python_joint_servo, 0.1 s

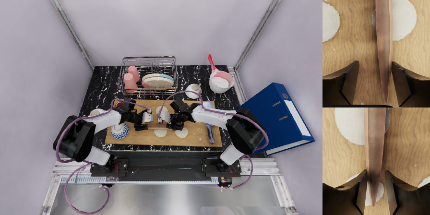R joints 43 95 54 -28 -19 -45, 222 -54 40, 3 47 -88, 100 2 5, 31. L joints -23 86 38 -16 42 62, 237 107 44, 5 -74 -67, -99 4 -12, 56. Camera -121 11 854, 51 1 -86, 0 -100 -1
right.servo_j([0.751, 1.665, 0.939, -0.482, -0.330, -0.787])
right.gripper.move(0.031)
left.servo_j([-0.405, 1.507, 0.667, -0.271, 0.732, 1.080])
left.gripper.move(0.056)

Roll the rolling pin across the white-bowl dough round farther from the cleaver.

right.servo_j([0.732, 1.669, 0.932, -0.458, -0.279, -0.810])
right.gripper.move(0.030)
left.servo_j([-0.393, 1.506, 0.668, -0.234, 0.701, 1.051])
left.gripper.move(0.055)
